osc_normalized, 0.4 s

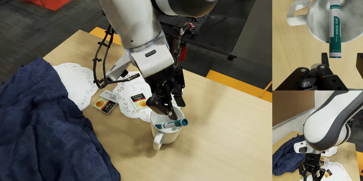R 594 231 146, -1 47 -88, -100 4 4, 42. Camera 937 309 615, -56 -32 -76, -49 87 -1

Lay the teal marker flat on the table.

[-0.002, 0.049, -0.108, 0.002, -0.001, 0.003, 0.06]
